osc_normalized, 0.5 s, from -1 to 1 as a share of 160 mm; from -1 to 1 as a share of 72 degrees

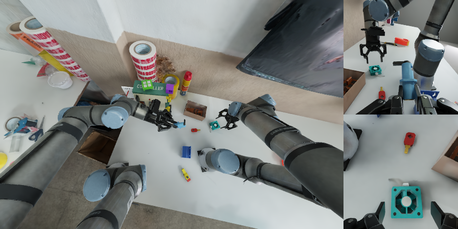R 234 -433 58, -8 49 -87, 99 16 0, 76. L 218 -78 226, -37 -86 -34, -93 32 20, 21. Camera 69 6 762, 37 -13 -92, -15 -99 7

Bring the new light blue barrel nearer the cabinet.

[0.000, 0.000, 0.000, 0.000, 0.000, 0.000, -0.74, -0.002, 0.002, -0.002, 0.000, 0.000, -0.005, 1.00]
